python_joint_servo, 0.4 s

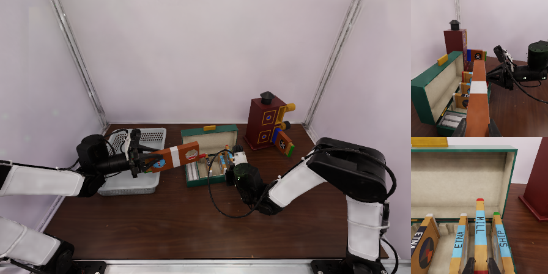R joints 55 113 43 51 44 13, 351 -101 90, 96 16 -23, 17 -99 1, 12. L joints -18 80 26 49 51 4, 287 166 203, 35 -94 -6, -94 -35 1, 21. Camera -176 10 659, 77 0 -63, 0 -100 0
right.servo_j([0.961, 1.976, 0.745, 0.891, 0.766, 0.234])
right.gripper.move(0.012)
left.servo_j([-0.318, 1.395, 0.452, 0.850, 0.893, 0.063])
left.gripper.move(0.021)

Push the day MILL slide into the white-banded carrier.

right.servo_j([0.964, 1.943, 0.755, 0.837, 0.776, 0.240])
right.gripper.move(0.000)
left.gripper.move(0.000)
